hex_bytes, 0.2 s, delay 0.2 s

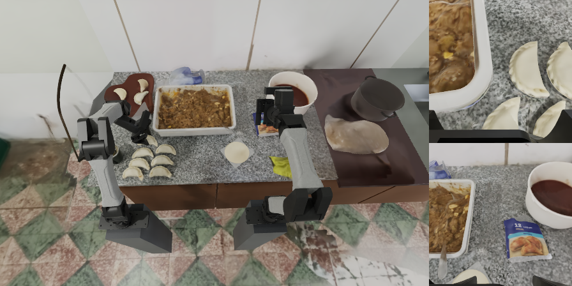R 230 758 547, -5 66 75, 100 2 6, 73. L -316 978 574, 66 75 -6, -9 -1 -100, 48. Camera 992, 2 87 50, 100 -2 0

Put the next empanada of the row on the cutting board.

80080080080080080002D84C81272B8008008006E2
